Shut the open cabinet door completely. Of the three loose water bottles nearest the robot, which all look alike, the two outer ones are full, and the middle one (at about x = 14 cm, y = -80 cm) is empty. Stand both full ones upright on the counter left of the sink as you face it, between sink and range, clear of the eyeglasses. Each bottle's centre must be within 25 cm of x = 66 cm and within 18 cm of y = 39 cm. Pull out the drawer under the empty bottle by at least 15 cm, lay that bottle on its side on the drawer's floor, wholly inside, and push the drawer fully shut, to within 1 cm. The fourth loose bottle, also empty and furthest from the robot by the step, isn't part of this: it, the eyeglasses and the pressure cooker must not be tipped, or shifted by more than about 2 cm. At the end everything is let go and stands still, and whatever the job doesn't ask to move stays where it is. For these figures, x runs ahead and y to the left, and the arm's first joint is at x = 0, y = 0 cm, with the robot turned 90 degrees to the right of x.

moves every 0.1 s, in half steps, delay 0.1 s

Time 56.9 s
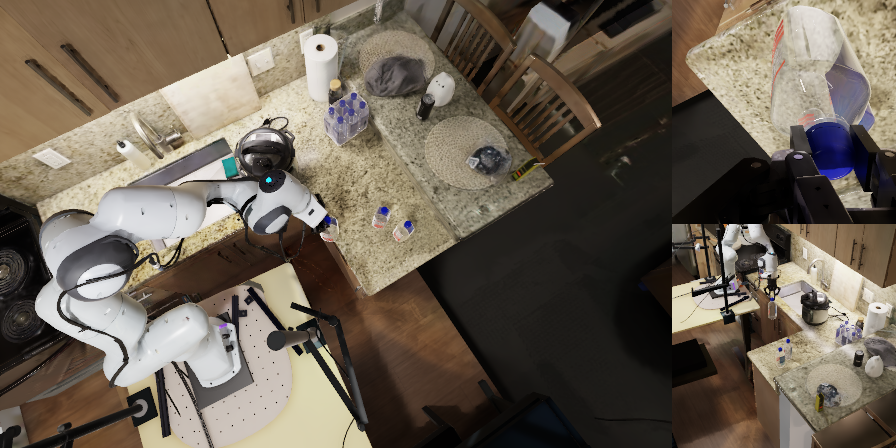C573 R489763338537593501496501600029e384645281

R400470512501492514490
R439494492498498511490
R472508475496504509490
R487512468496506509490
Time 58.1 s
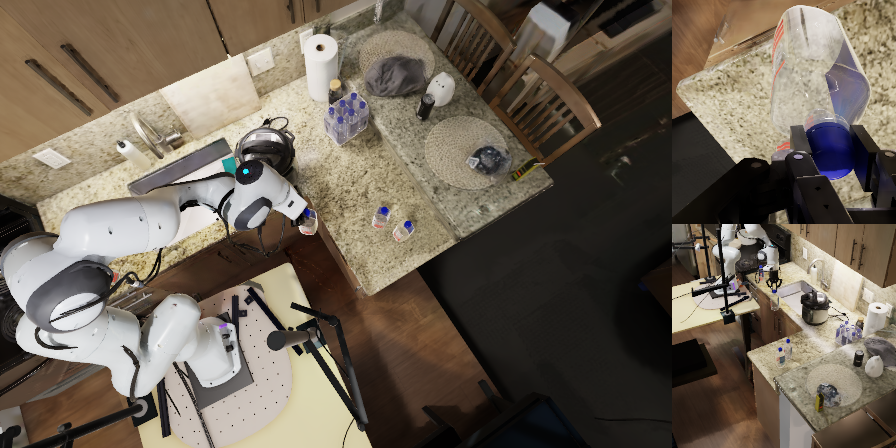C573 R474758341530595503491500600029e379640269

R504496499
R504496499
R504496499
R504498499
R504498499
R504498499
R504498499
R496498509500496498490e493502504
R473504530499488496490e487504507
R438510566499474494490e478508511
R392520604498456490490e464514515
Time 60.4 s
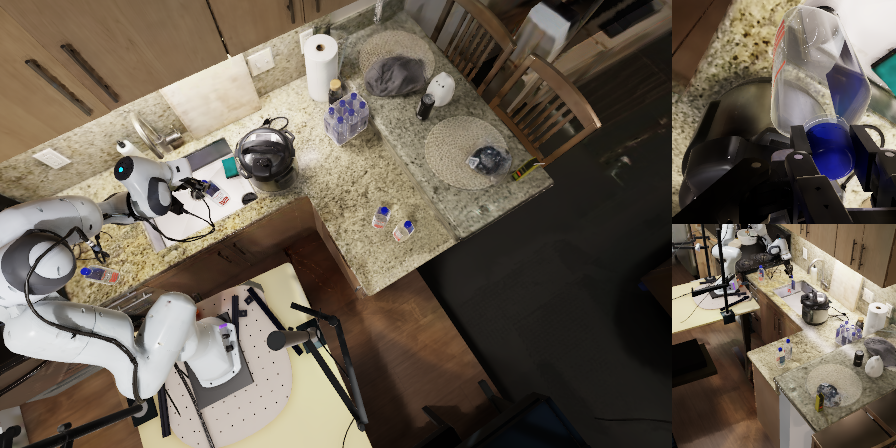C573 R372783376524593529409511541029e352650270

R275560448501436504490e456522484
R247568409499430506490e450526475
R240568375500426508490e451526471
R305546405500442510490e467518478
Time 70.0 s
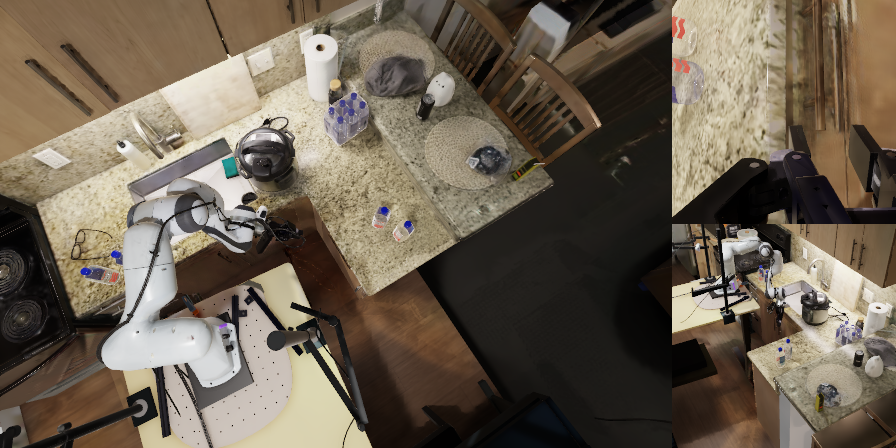C573 R464855348589546495455584470030e387712321

R592560469510506488500e590574492
R561550477511506492500e569558490
R530540488509504494500e547542490
R505530497508504498500e529526494
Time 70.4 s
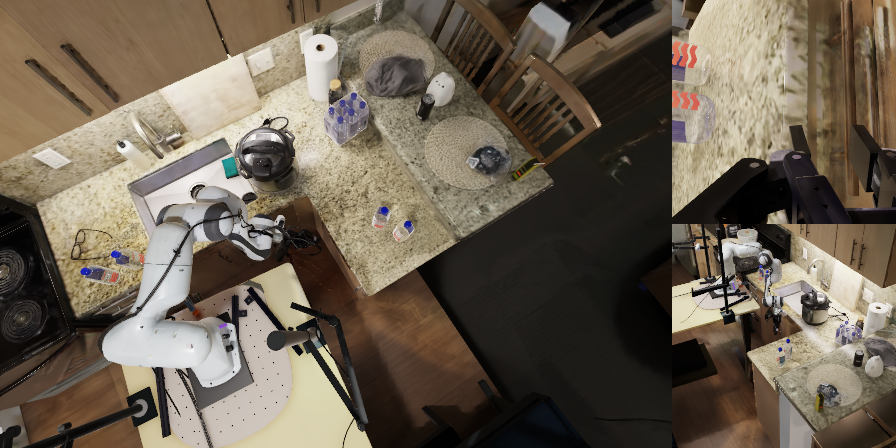C573 R482861342592538495462588473030e400721321

R490522500506504501500
R482518504507504503500
R482516502507504505500
R484516499505504505500
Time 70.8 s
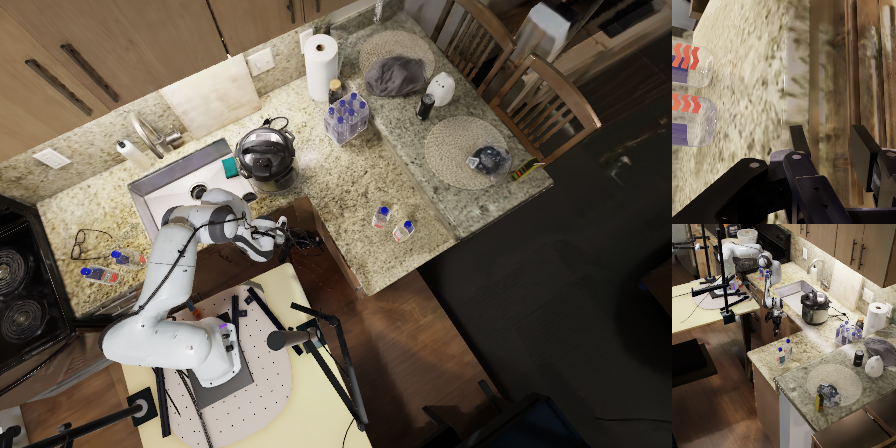C573 R483862342593537495463589473030e402724320

R485516497505504505500
R487514495505504503500
R493510495
R499506496
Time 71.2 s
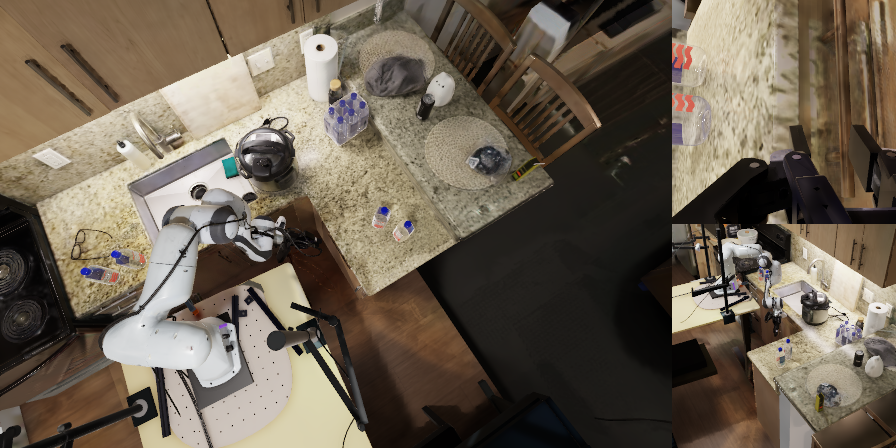C573 R481864342592538495462589475030e402724320

hold
hold
hold
hold
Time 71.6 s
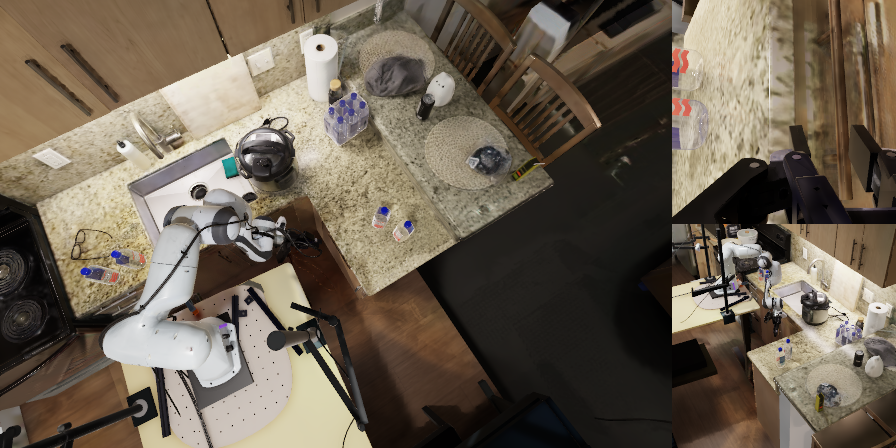C573 R482864342592538494461589477030e403725320

hold
R509524502
R517548505
R536570505
R549584502
R551578502
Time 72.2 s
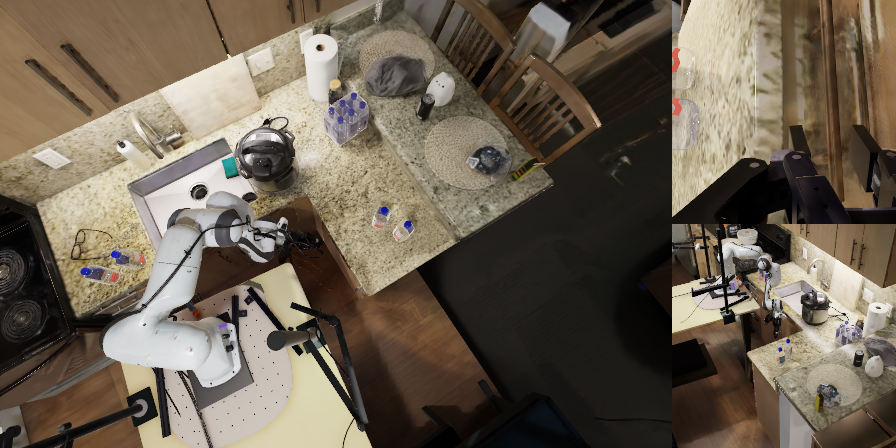C573 R484869342592538495462590478030e405730319

R562566504
R565552509e547564468
R564540512e547552470
R555530511
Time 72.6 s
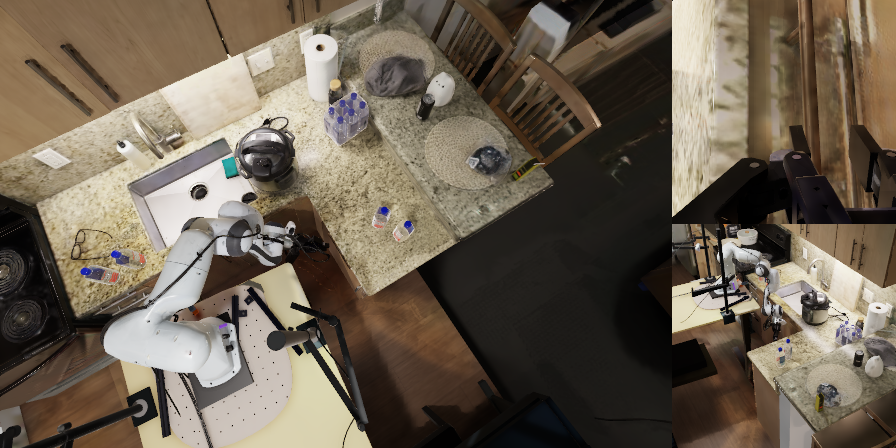C573 R491878341592538494462590478030e410740315

R543524510
R531522510495498503500
R523520512495498503500
R518518511495498505500
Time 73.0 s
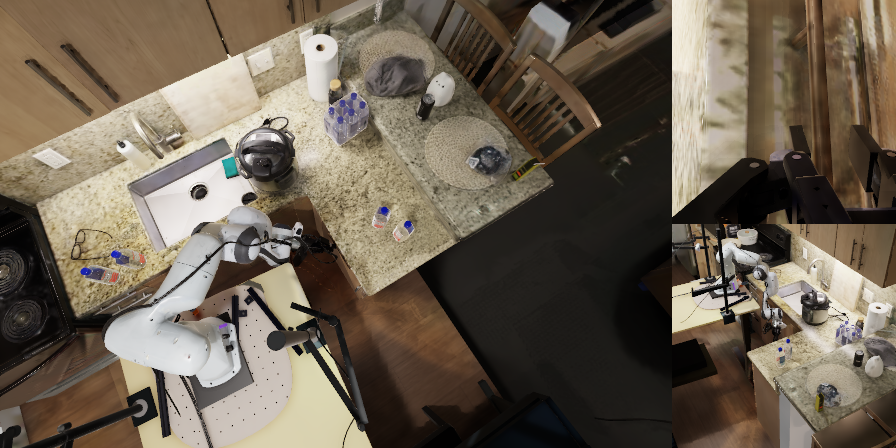C573 R499881340593537494463590478030e415744312

R518518509495498505500
R518518507495498505500e525514485
R518518507497496505500e527514482
R515516505497498505500
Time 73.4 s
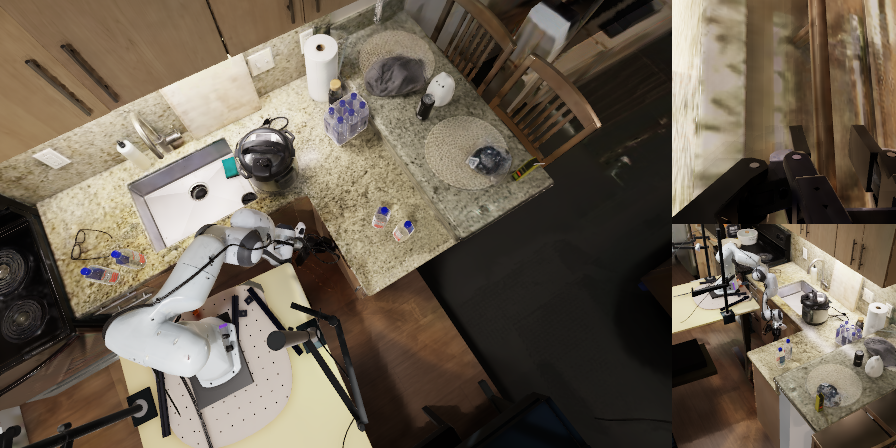C573 R501882341593537494463590478030e417746310

R513510503
R505506505
R500504508494498501500
R496504509494496501500
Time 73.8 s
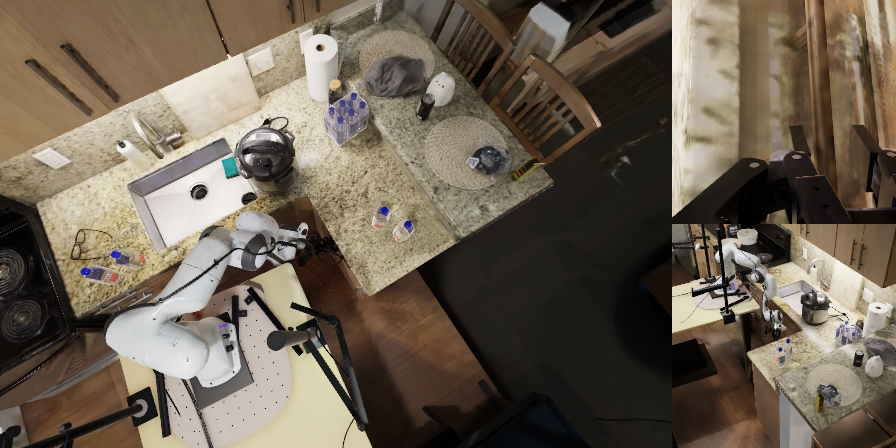C573 R503883341592538494461590479030e420747309

R497504507494496501500
R499502504
hold
R500498502498500500469
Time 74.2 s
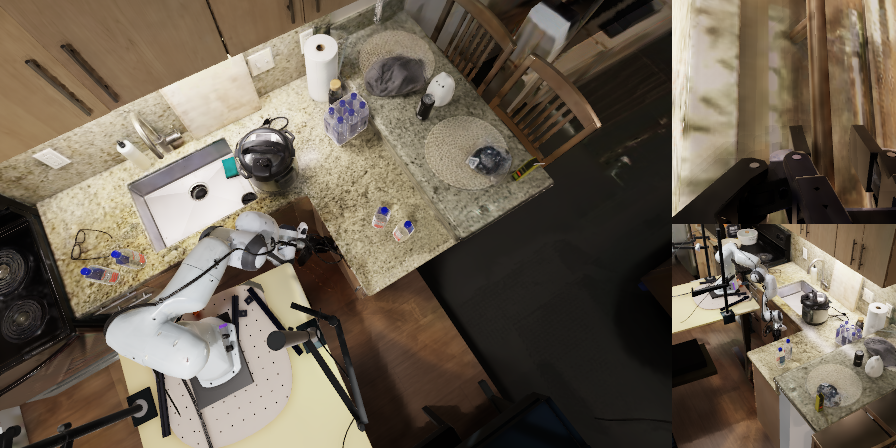C573 R503884341592538494461589476030e420748309

R500494502500500500469
R500494502500500500471
R500496500500500500481
R476500484500500502487
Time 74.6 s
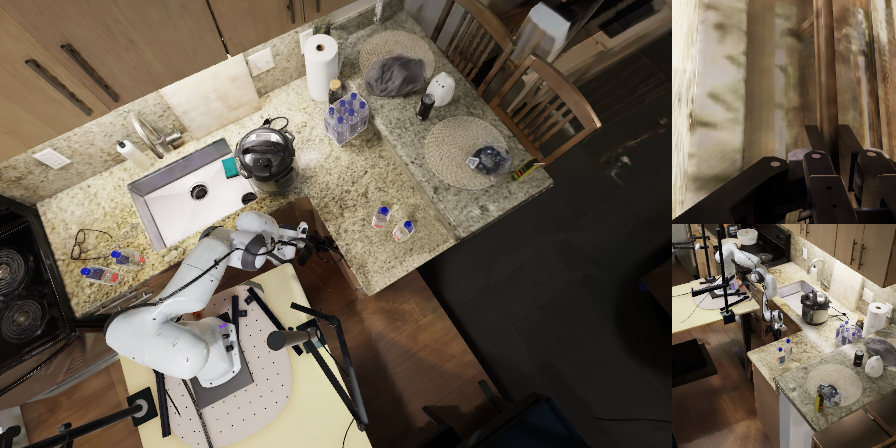C573 R504883342592538494462589476013e420748309

R456500472500500502487
R430500457497502505487
R407500443495502507490e479448529
R390500433493504514490e480436533
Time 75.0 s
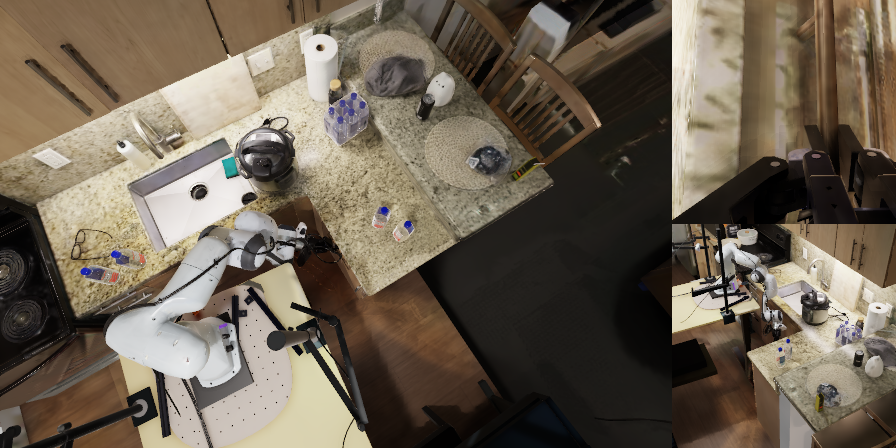C573 R501883341593537494463589475013e419747309

R381500426491504518490
R381500426490504522490
R379502425489504525490
R377502425487506525490
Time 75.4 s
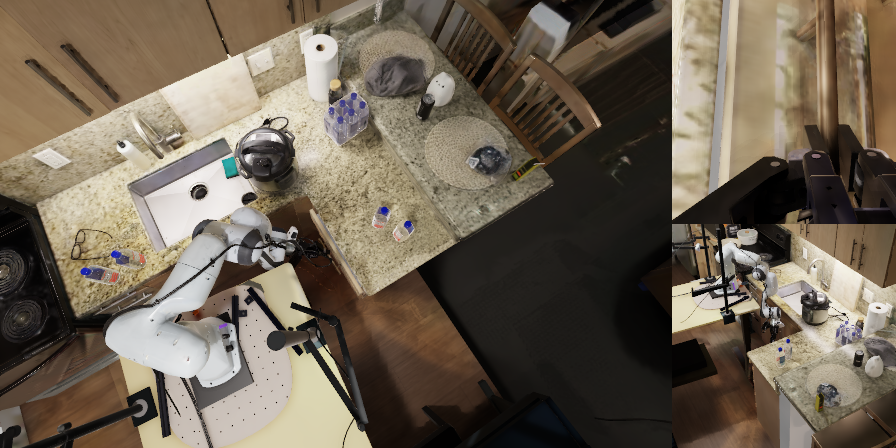C573 R490883334591540491460587472013e417742312

R376502423487506525490
R374502422485508528490
R371502420485508528490
R369502418485508528490
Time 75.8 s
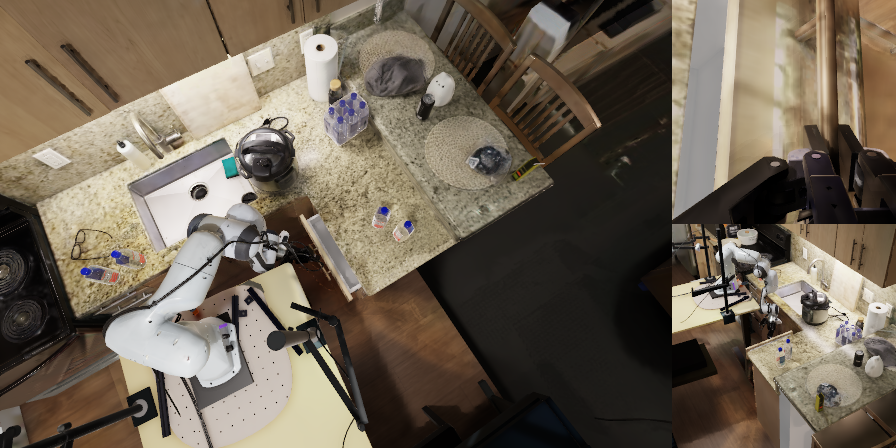C573 R478883326588546488453582468013e416736315

R369502418483508528490
R369502418483508528490
R381502424485508526490
R390502431485508526490
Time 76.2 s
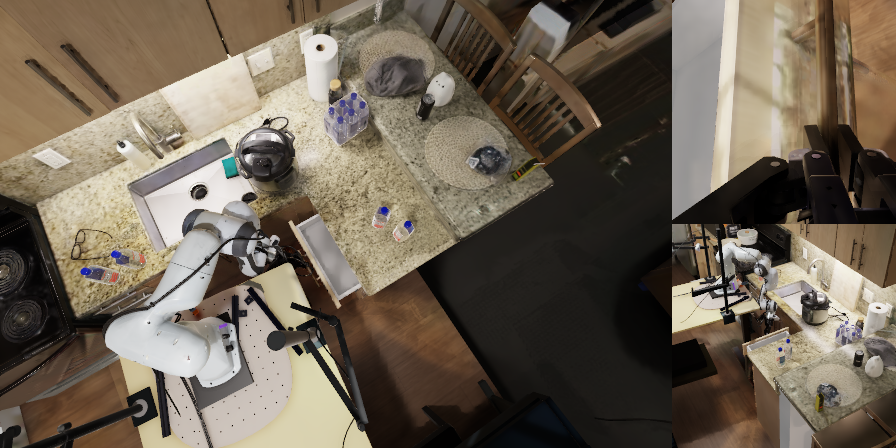C573 R465883318584551483446576464013e414731316

R399502435487508525490
R420502449490506520490
R439500461493506518490
R455500470495504515490
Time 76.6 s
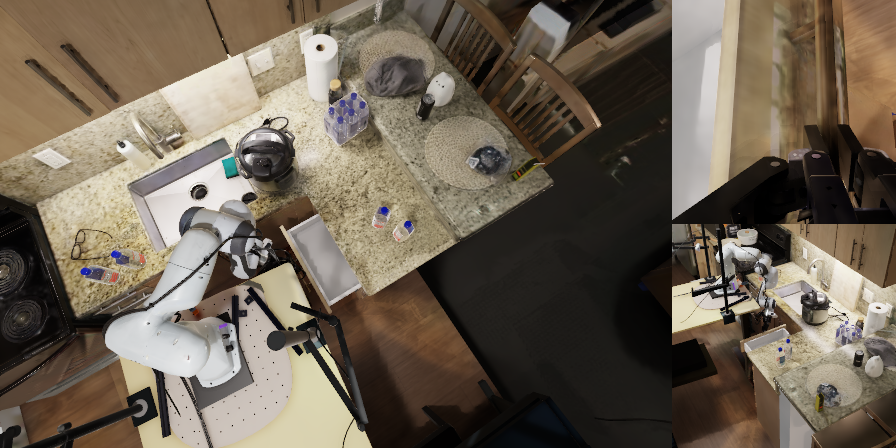C573 R456883313581555479442571461013e413729317

R463500477497504513490
R467500478497504513517
R467500478497504513517
R469500480496504511517
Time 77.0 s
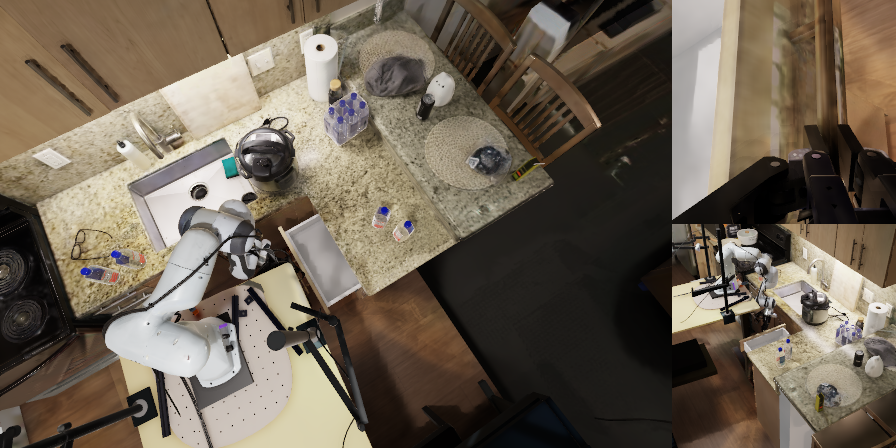C573 R454884312580556478440570461017e413728317

R481496486499504506510
R473478495
R456464503
R437438513500502498532
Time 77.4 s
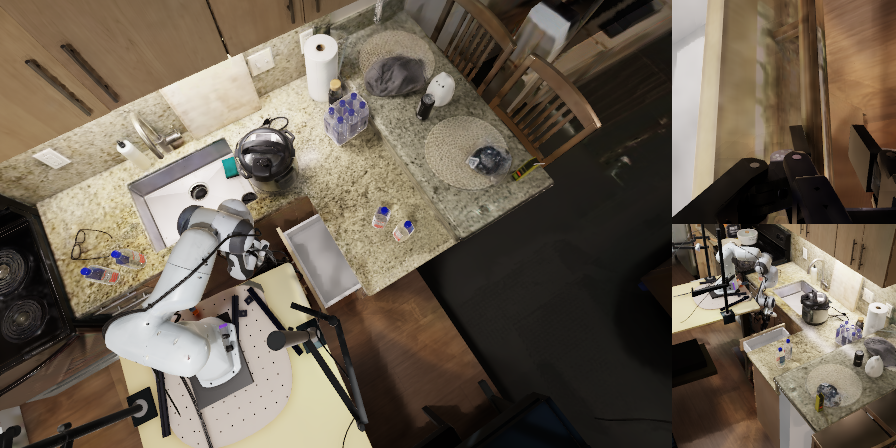C573 R450884310577560477436566461031e412726318

R425418521502500498531
R452388526501500496530
R495360526500498492520
R535344523500498490511
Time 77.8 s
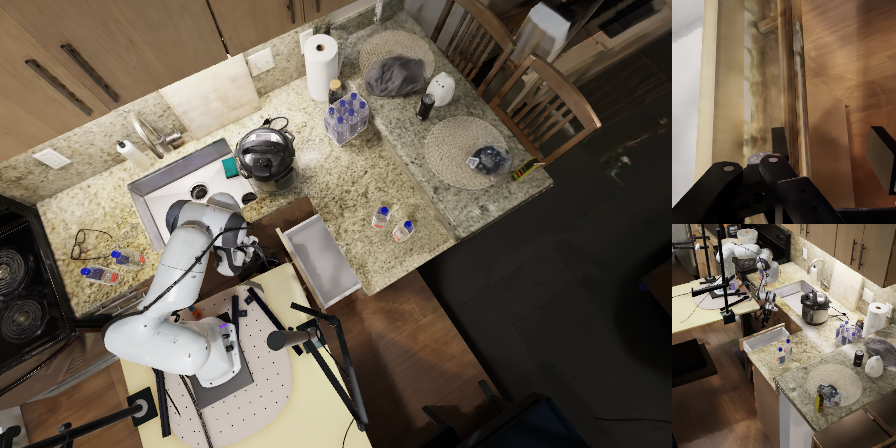C573 R437876313574563476434564461056e409718319

R555338519500500490500
R551374508500502492500
R543414499498502492500
R533450491498502492500
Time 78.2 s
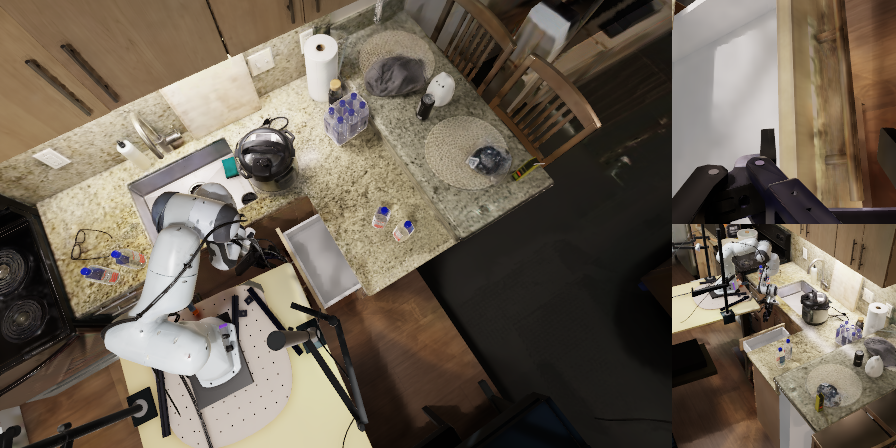C573 R440859317575562478435565461063e408702318

R525476491498502492500
R521486494498502492500
R522488498500502492500
R520488500501502494500
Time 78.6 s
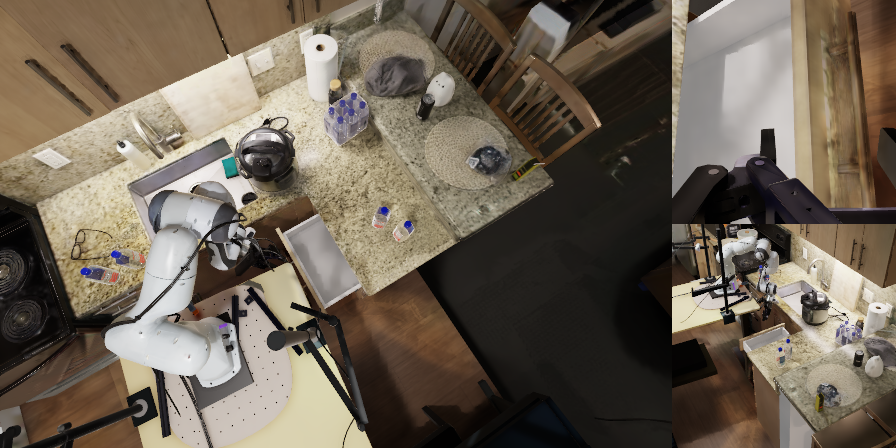C573 R441855316576561477435565460063e409698317

R517492503
R511494504
R505496505
R499498506
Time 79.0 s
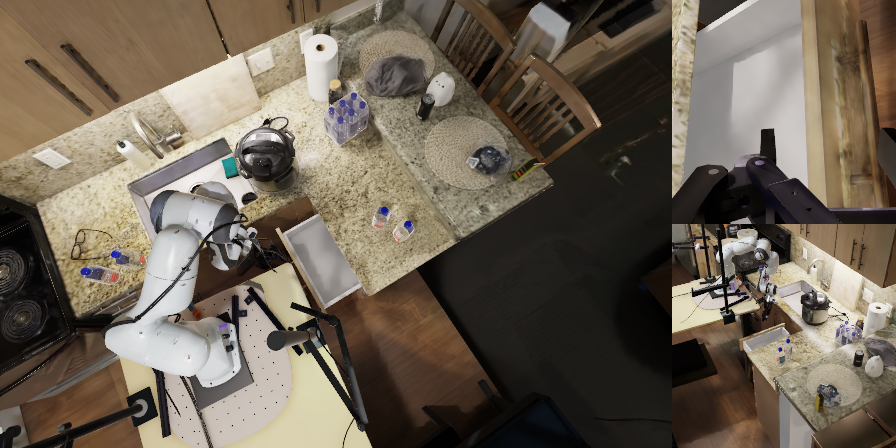C573 R443854315577559476436566461063e410698317

R497500507
R497502505
R498502502
hold
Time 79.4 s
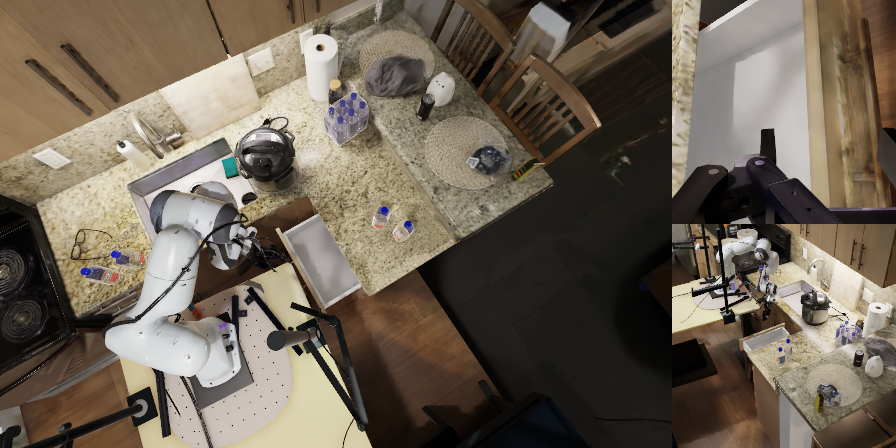C573 R443854316577560476436567461063e410697317

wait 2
R507502507504504497500e500504500
R531500520515514493500e504504499
R563498540530532488500e510506498
R604494560549552480500e518508496
R643486579566570474500e525510495
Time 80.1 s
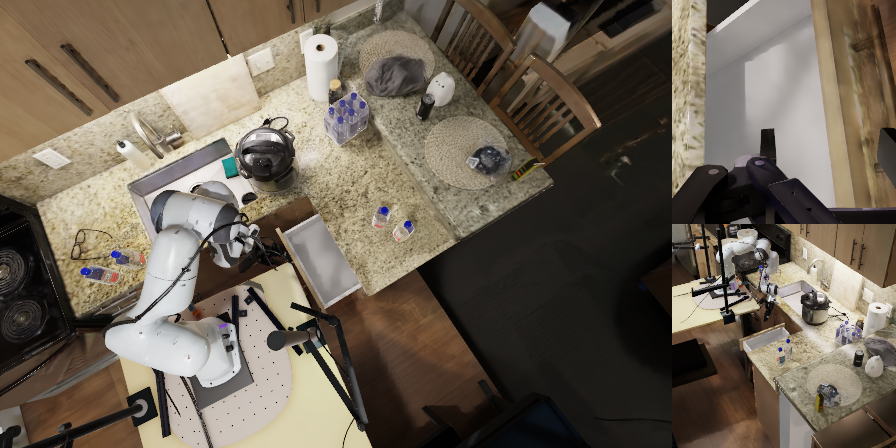C573 R448853320578558476437573472063e411697317

R671480600582584471500e531514494
R695466615598590468500e535516493
R714450630609594464500e537516490
R724430638616592458500e537518490
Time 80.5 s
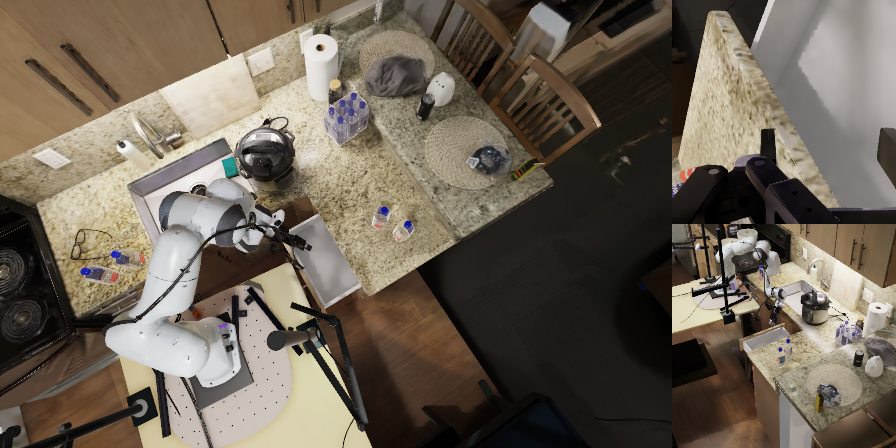C573 R474846333576556468452583528063e416697316

R725410642620588457500e537520490
R719396641619580455500e533522491
R701386637616570458500e529524492
R679386627607558462500e525526495
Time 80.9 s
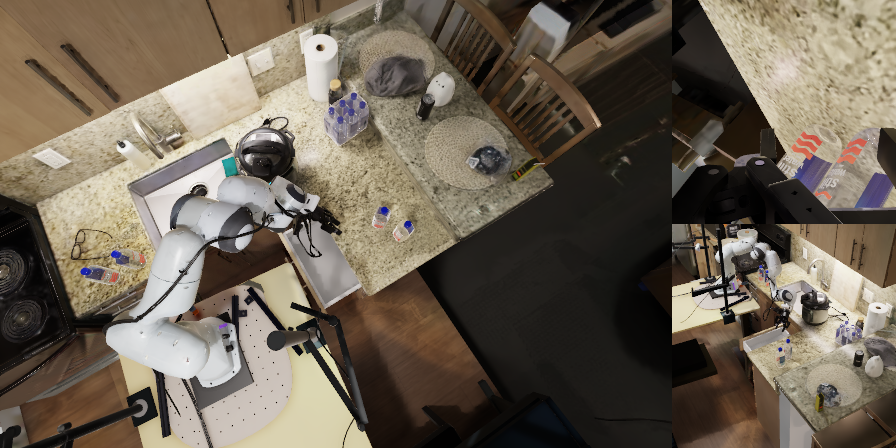C573 R509829352575557466496555583063e422697313

R648396615593546467500e522526496
R614416597576534472500e516528499
R572450575553522481500e511530502
R537486554533510491500e503530505
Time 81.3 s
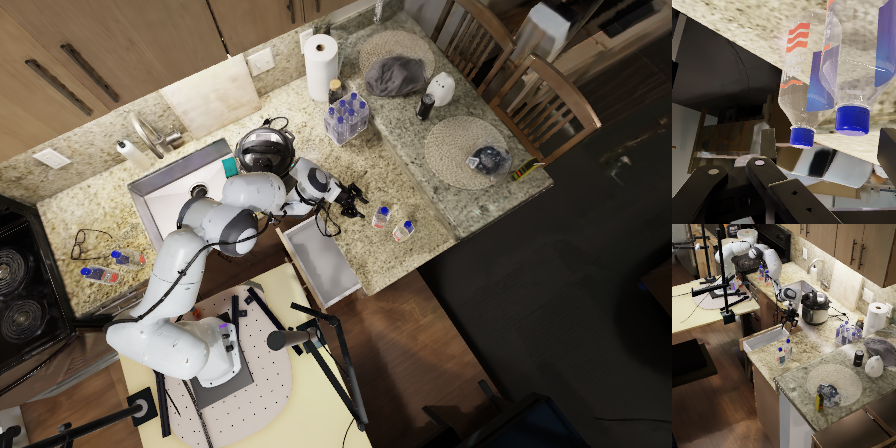C573 R532810365577557472526512596063e425697311

R514510540518502496500
R504522532510498500500
R502520528508496498500
R502516528506494499500
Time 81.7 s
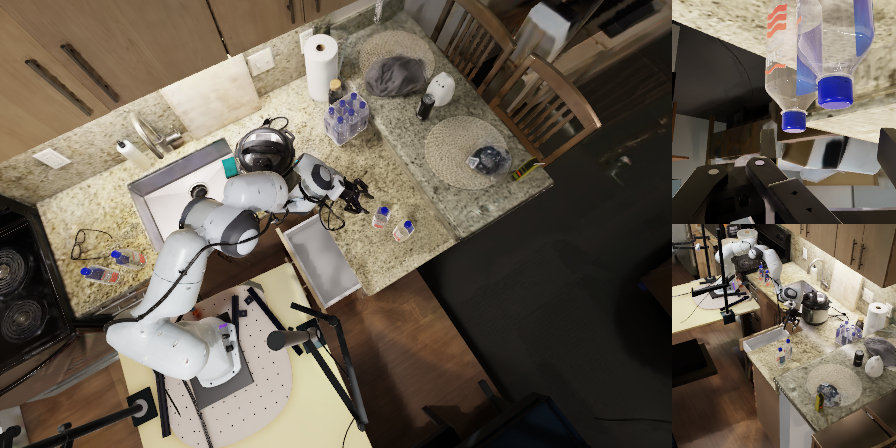C573 R535808367578557473530503595063e426698311

R501514526506494499500
R500510522
R499506516
R500502508
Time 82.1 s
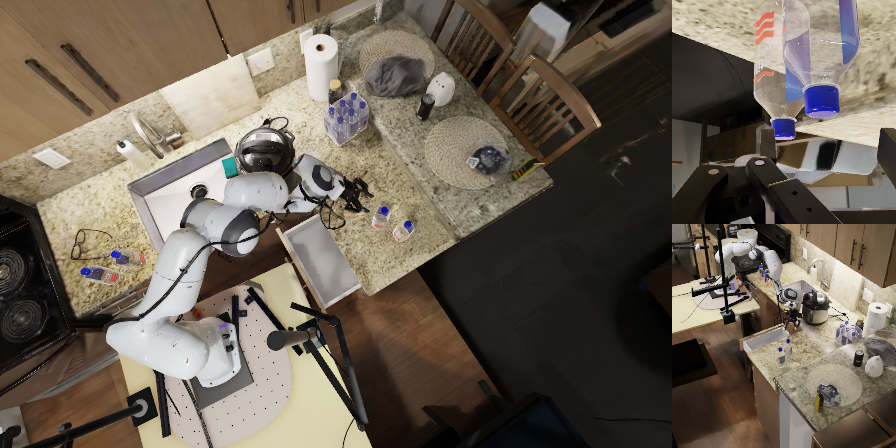C573 R535809370578558476529500596063e426700312

hold
hold
R501498496
hold
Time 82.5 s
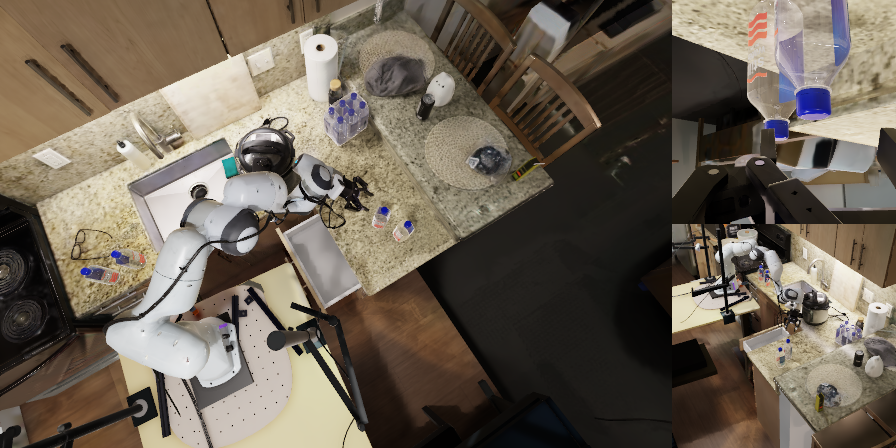C573 R535810371579557477528500596063e425701312

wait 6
R519516494
R541534490
R564550485
R581564488
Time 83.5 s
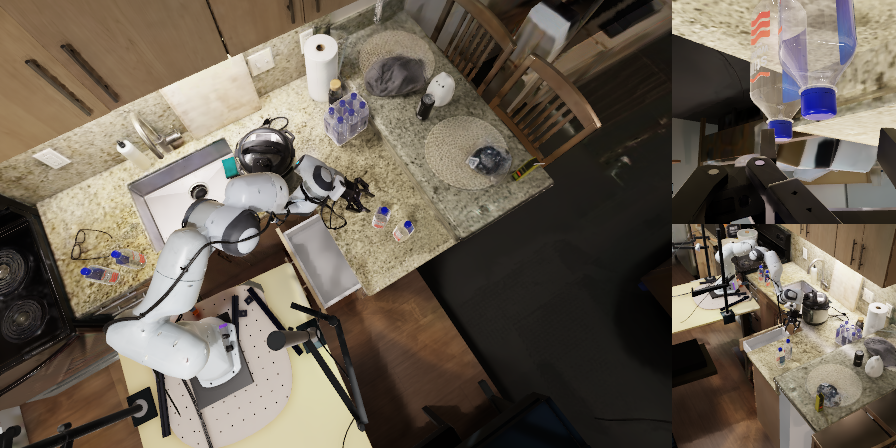C573 R537811369579557476529500596063e427702312

R576560493
R569556500
R562550504
R541534512
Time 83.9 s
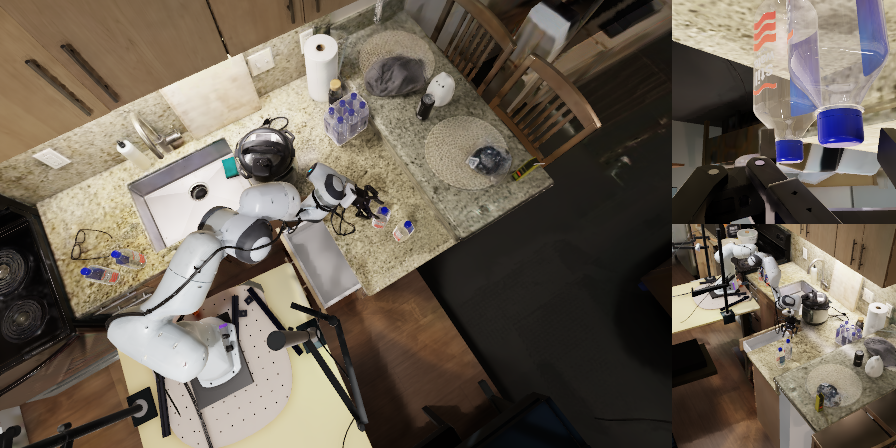C573 R547818365578557476530499595063e433711310

R526522515
R514514518
R508508517
R505504513498498502460
